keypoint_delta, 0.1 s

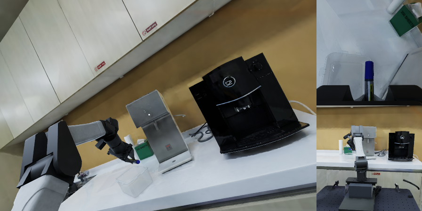R -227 168 700, -15 70 70, 73 -40 56, 15. Camera 293, 1 -3 100, 89 45 0

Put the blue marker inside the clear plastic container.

R496492502511489514489500497
